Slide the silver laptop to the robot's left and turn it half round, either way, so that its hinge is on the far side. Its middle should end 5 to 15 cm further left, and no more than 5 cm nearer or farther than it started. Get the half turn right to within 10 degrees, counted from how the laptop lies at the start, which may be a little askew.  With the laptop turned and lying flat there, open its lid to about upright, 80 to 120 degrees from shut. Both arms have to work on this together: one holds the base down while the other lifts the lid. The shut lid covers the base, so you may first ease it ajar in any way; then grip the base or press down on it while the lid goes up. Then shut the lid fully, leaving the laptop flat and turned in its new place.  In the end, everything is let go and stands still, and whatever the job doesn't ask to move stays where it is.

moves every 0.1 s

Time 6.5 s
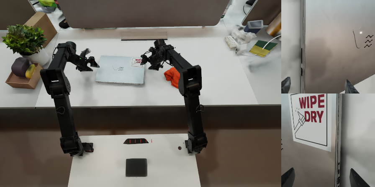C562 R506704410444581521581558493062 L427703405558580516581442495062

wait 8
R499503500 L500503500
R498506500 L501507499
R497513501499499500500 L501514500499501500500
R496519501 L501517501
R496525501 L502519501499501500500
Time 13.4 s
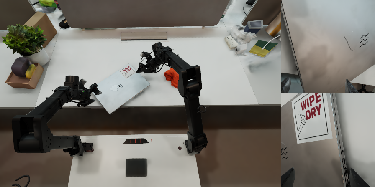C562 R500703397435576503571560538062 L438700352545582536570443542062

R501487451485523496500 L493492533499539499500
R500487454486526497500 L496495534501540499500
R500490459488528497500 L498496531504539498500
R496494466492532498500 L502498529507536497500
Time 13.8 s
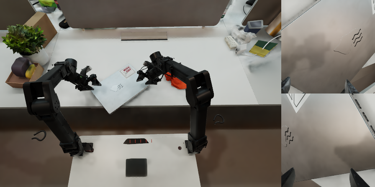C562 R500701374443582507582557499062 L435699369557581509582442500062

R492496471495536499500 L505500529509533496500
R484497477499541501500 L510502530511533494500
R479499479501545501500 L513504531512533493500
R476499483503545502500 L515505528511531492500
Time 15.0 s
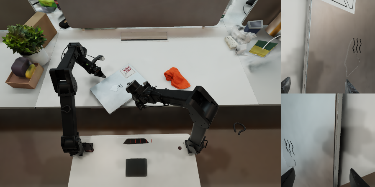C562 R488703356470582548553557437062 L441704390564575485553442438062

R501496505 L501496499
R501497503 L501497499
R501498502 L500497500
L500498500
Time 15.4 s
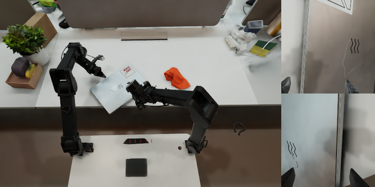C562 R488703356471582550552557436062 L441703390565574485552441438062

hold
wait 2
R499504501 L500504500500501501500
R499509502 L500509499499501502500
R498518503500499500500 L501517498498502503500
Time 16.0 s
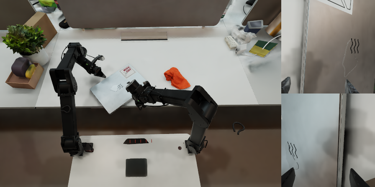C562 R488703357470581550551558437062 L441703390565574484552441438062

R499524503 L501525496497503505500
R498521502500498500500 L500525496497503505500
R497516502 L500521497497503504500
R494509503 L502513495497503504500
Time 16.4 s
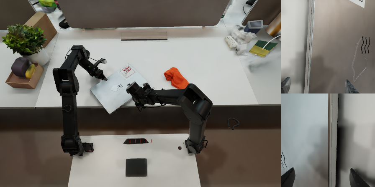C562 R488710359471581551551558437062 L442710389563575480552441439062

R493505505 L503508492497504505500
R491502508 L506504489497505506500
R490502510 L508504486496506507500
R488498506499497503500 L513502486495504503500
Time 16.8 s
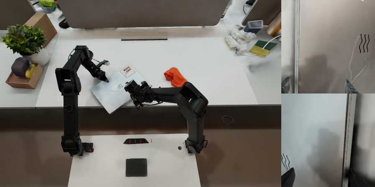C562 R484711362470581551551558437062 L445711386558577474551441438061

R485492503501497505500 L518499486494502498500
R481486505503497508500 L521495487493501495500
R477480508504497510500 L528492484492502493500
R476477510506497511500 L529489484492501492500
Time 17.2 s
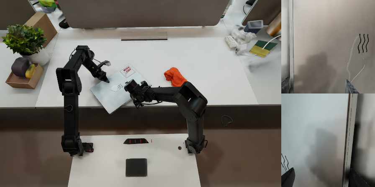C562 R484711362470581550552558437062 L446711385557578474551441437062

R475474512507498512500 L530486485492500490500
R474466513508498513500 L531479486493500488500
R474459515509498513500 L533472486493499487500
R474458515509495513500 L532471485492498488500
R473458517509492514500 L530471484491497490500
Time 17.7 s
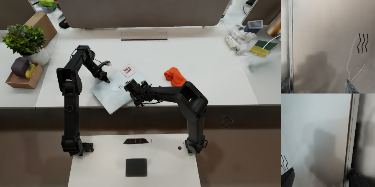C562 R485711362471583547554555437063 L447711384557578473552441438062

R471458521510483515500 L526471481488493492500
R470459524511476516500 L524473478486490495500
R471459529512469516500 L523474475487482493500
R469458531514465517500 L523474474490476489500
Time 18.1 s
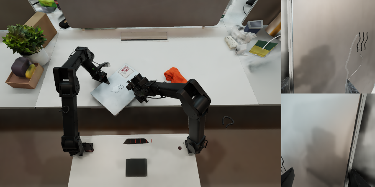C562 R487711364459585534568553449063 L446709379556579475563440451063

R465459531513462518500 L525473477493472486500
R462461526512460518500 L528472482496471483500
R460462520509458519500 L533472486498472481500
R459463514507457520500 L536471488500474479500
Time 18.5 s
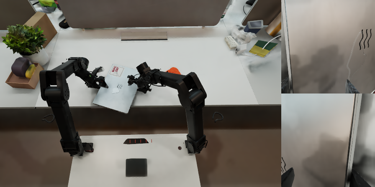C562 R487711375448584517580555477063 L444709370558581494579442479063

R457463510505458521500 L539470490501475479500
R456463506503458522500 L540470492503476479500
R455464502502459523500 L542470495504477481500
R453465497501461524500 L542471499506478483500
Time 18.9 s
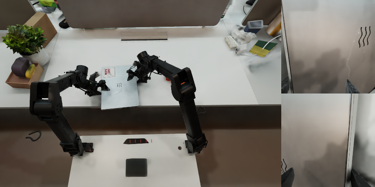C562 R485710386445583500583555509064 L447708363557581515580441511063

R451465492506466525500 L540472505508478486500
R450465488510470528500 L537472511510476488500
R449464488511473530500 L536470518512474489500
R448464490513474532500 L536468524514472490500
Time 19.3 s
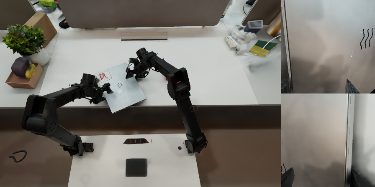C562 R482711392440580499574556536064 L453709358546583532573444540063

R449463489511475533500 L534467528515473490500
R451464485509476532500 L531465532516474489500
R455466478504478529500 L526465534517481490500
R459466475501480526500 L523464535518486490500
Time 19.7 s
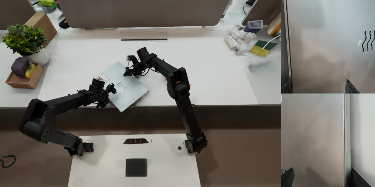C562 R477710398430571504562558553063 L458710357534584543560446558063

R468477475497484520500 L516473532516492492500
R475489477495487515500 L512483528514496493500
R486494487497492510500 L507490520510497495500
R498500498499497505500 L503494513507498497500
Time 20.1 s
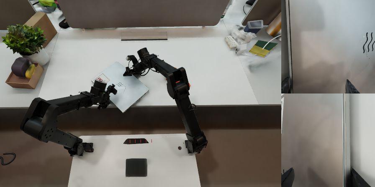C562 R476711398427568503558559556063 L459712357532583545558445560063

R509499510502500504500 L495493504505498498500
R519498522505503503500 L488494495504498499500
R518493520505503503500 L488490494503498500500
R510488511503502502500 L490488496
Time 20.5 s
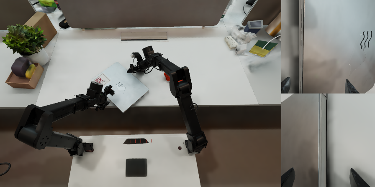C562 R483711405426566510560558555062 L456708355534581548556442559062

R504478497498502500500 L488480503501506502500
R506467490494504497500 L483475507501513502500
R514471481488508495500 L477479513501522501500
R521482472484511494500 L472488514499528501500
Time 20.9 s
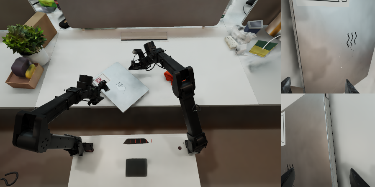C562 R487702402431572510567559545062 L448700358542581541565441549062

R526493462479514493500 L468495518499535502500
R529495458477517493500 L467496521500539502500
R523495456479520495500 L473499523502539501500
R516496456481522496500 L480500523503538500500
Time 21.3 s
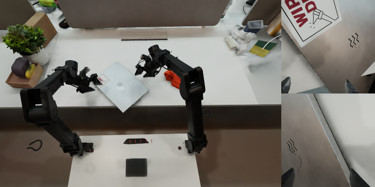C562 R499700387441581505581558512062 L436698368555581518580442517062

R504497456488527499500 L489503529508534498500
R495498455493531500500 L495505535512530496500
R488499456498537502500 L499507544517528494500
R486500456500542502500 L500509551520527492500
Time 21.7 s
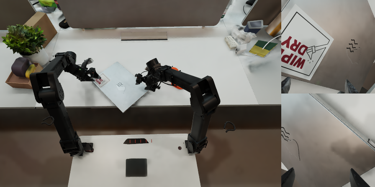C562 R499701367450584521580554475062 L433699384565576509575439477062

R486501460502543503500 L500510551520524491500
R487502464503542503500 L500510547519521491500
R491502475503533503500 L501507534514515493500
R495501483502525502500 L501505523510511495500
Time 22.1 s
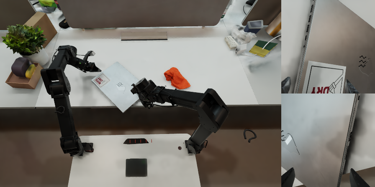C562 R494702353464582544562556445062 L433702401573568509561441447062

R499500493501514502500 L501503510505506497500
R500500497501506501500 L501503502502503499500
hold
hold
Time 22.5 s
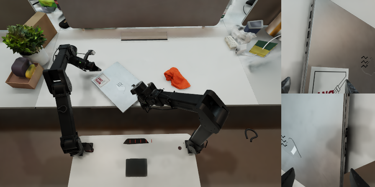C562 R494702352467581548556558440062 L433703403575566508558442443062

hold
hold
L501502500
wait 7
R500505501 L500505499
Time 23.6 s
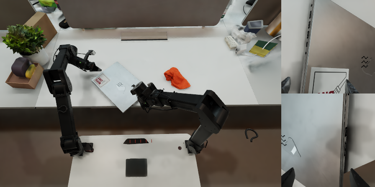C562 R494702352467581548556558441062 L433703403575566508558442443062

R500510501 L501510498498501501500
R500518502499499500500 L502515497498502502500
R500523503 L502520496497503504500
R499520503 L501520496497503504500
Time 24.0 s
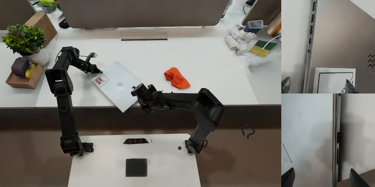C562 R495707352467582548556557440062 L434708402574567505557441443062

R499515503 L500516497498502504500
R496508505 L502507495498502504500
R494504507 L503504493498503505500
R491501509 L505505489496504506500
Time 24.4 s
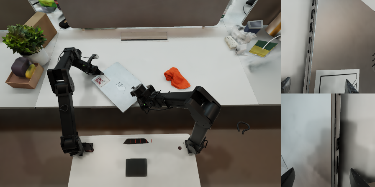C562 R493711354467581548556558440062 L435711401573569501557441443061

R490501511 L508505485495506507500
R489497509501498502500 L512503483493505504500
R488491507502498505500 L516501483492504501500
R485485510504498507500 L519498484492503497500
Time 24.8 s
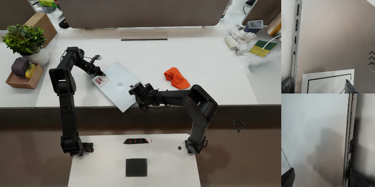C562 R491711356466581547556558441062 L438711398571570497556441442061

R480480513506499509500 L526495481490503495500
R479477515507499510500 L527491482491503493500
R478473517508499511500 L528487484492503492500
R478466518509499511500 L529479485493502490500
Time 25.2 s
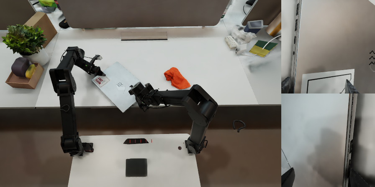C562 R491711356466582547556558441062 L438711398570571496556442441062

R477459519510499512500 L531471486494502487500
R475459522510497512500 L528471487494500487500
R473458527511495513500 L523470489494498488500
R467459537511489515500 L514470493493495488500
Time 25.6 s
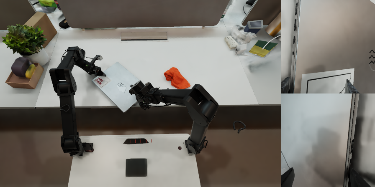C562 R492710357466584543560554441063 L439711398570571496557441443062

R463460546512484515500 L506470496493492489500
R458459554514479516500 L500471497492489490500
R455459556514475516500 L499471498492488490500
R452459556514473516500 L501471499492487490500
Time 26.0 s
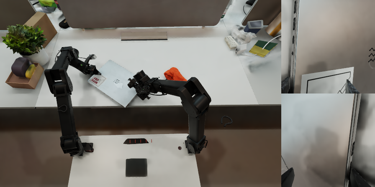C562 R488711369458584533569554452064 L429711399568574502566440455063

R450458553513471516500 L503471500492487488500
R448457550512470517500 L506469500492487487500
R445457546511468518500 L509469500493487486500
R440457541512469519500 L512469501494487486500
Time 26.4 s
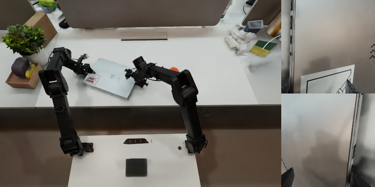C562 R483711385452584524578553468064 L419711401565576509574440471063

R437456537512469520500 L514468503494488485500
R435454529519476519500 L518468504495489484500
R435454522525482519500 L522467504497491483500
R438455514524486518500 L527468503499494483500
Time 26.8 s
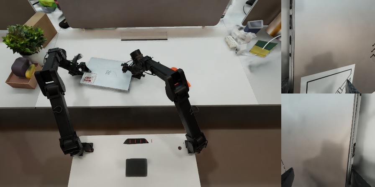C562 R477711401449582528582555488064 L411711402561578515579440490063

R439454509521487519500 L530468503501497483500
R450467501513488517500 L528478502501499486500
R459480497508488514500 L525488501500501488500
R473489499505491510500 L512493499499500493500
